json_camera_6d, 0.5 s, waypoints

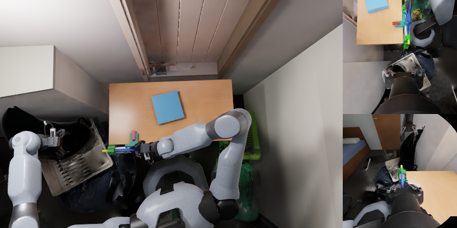R -223 197 1253, -71 13 70, -5 -99 14, 14. L -539 154 1214, 17 13 98, 3 99 -14, 90. Camera 1363, 0 -14 -99
{"right": {"position": [-0.223, 0.197, 1.253], "rotation": [-0.706, -0.064, -0.705, -0.048, -0.989, 0.138], "gripper": 0.014}, "left": {"position": [-0.539, 0.154, 1.214], "rotation": [0.985, -0.052, -0.167, 0.029, 0.990, -0.138], "gripper": 0.090}}

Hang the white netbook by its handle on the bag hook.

{"right": {"position": [-0.223, 0.199, 1.264], "rotation": [-0.706, -0.065, -0.705, -0.048, -0.989, 0.139], "gripper": 0.000}, "left": {"position": [-0.539, 0.152, 1.213], "rotation": [0.984, -0.046, -0.174, 0.023, 0.991, -0.132], "gripper": 0.090}}
